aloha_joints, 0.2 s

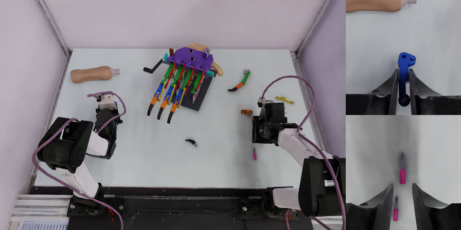R joints 1 76 35 -20 1 2, 268 -301 32, 50 0 -87, -1 -100 -1, 29. L joints -9 99 19 65 -18 -3, 388 295 56, 96 15 -24, 16 -99 -1, 14. Camera -174 18 958, 51 2 -86, 2 -100 -1
[-0.148, 1.729, 0.340, 1.135, -0.311, -0.057, 0.16, 0.023, 1.320, 0.611, -0.352, 0.009, 0.034, 0.33]

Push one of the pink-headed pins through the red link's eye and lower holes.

[-0.148, 1.729, 0.340, 1.135, -0.311, -0.057, 0.00, 0.026, 1.364, 0.586, -0.284, 0.015, 0.039, 0.34]
